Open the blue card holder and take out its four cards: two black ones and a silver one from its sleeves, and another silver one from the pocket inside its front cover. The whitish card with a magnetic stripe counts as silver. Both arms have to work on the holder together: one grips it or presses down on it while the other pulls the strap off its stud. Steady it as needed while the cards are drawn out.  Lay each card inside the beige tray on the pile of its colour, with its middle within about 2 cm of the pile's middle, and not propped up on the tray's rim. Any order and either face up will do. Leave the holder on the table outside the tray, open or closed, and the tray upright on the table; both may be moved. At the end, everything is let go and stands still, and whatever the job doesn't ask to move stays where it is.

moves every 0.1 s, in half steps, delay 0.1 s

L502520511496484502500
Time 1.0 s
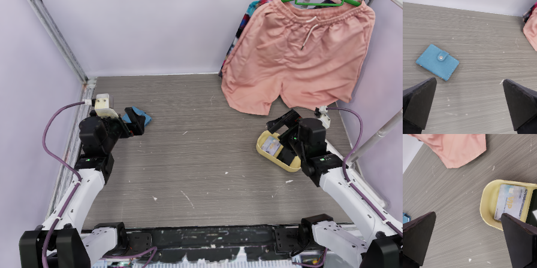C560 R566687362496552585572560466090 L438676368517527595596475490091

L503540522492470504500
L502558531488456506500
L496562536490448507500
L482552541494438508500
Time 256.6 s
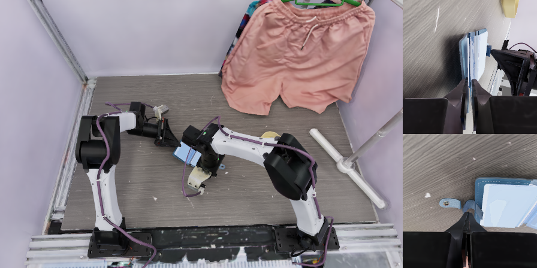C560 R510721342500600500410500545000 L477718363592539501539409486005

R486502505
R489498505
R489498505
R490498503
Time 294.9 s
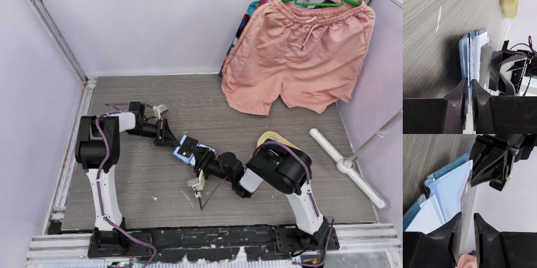C560 R487714354413521544481402510017 L477718363592539502539409486005

R503496492504496508500
R502496494504496508500
R502498494505498506500
R501498496
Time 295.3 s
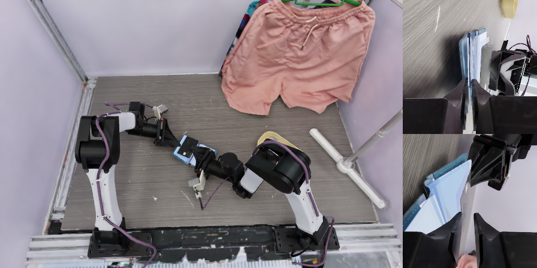C560 R487714354412519544484402510017 L477718363592538502538409486005

R501498496
hold
hold
hold
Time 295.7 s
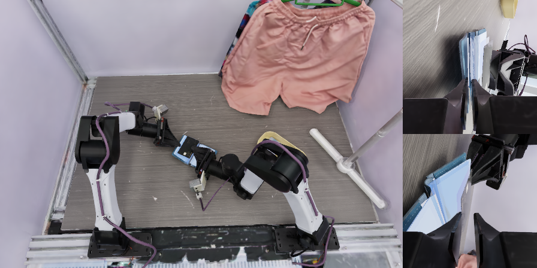C560 R488713354412517544485401508017 L477718363592538502538409487005

hold
R500498503500500500483
R500496503500500500483
R499494502500500500490 L499504502
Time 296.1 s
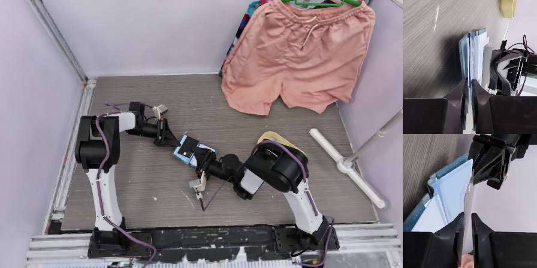C560 R488714354412518544485402509006 L477718363593537502537408487005

R496488502 L499506502
R496488502 L499506502
R498488503 L499506502
R498488503 L499506502
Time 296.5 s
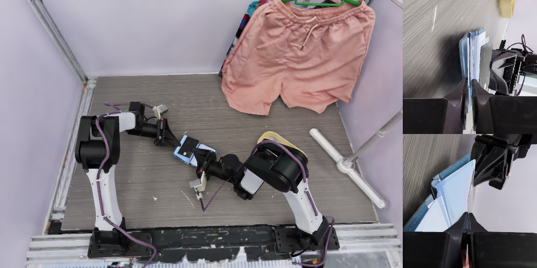C560 R488714354412518544485402510001 L477717363593537502537408487005

R496488502 L499506502
R496488502 L499506502
R496490502 L499506502
R498490503 L499506502
R498490503 L497504500
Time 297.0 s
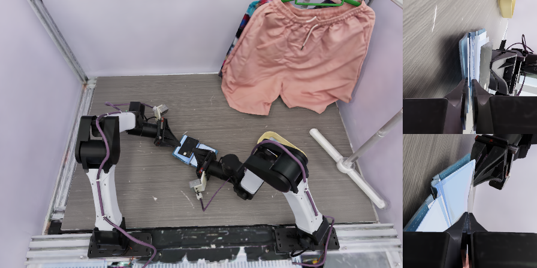C560 R488714354412518544485402510001 L477718363593537502537408487005

R496488502 L497504500
R496488502 L497504500
R496488502
R498490503
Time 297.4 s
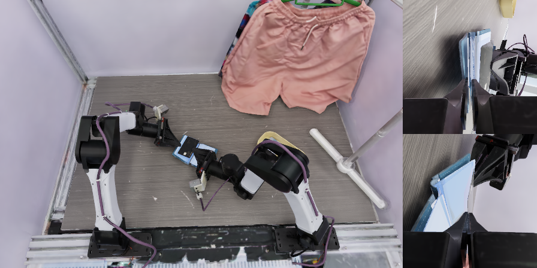C560 R488714354412519544484402511001 L477718363593537501537408487005

R498490503
R498488503
R504490498
R513492492
R521492488
R527494483
R538490478
